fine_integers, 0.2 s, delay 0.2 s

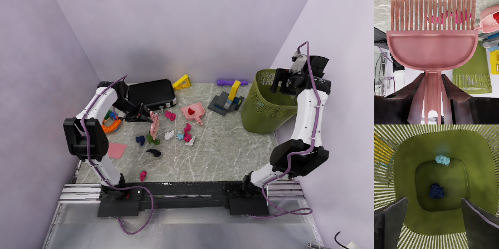R 402 -450 314, 77 -13 -62, -16 -99 0, 73. L 317 169 184, -7 -57 -82, 99 -17 3, 22. Camera -122 7 858, 52 -3 -86, -2 -100 2
40201,-44954,31414,27579,-2158,13309,7257,31675,16858,18441,20369,17010,-6213,2208

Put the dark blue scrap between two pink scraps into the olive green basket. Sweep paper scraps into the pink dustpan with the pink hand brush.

40199,-44950,31395,27579,-2191,13282,7278,30756,18828,18845,20251,17059,-6366,0
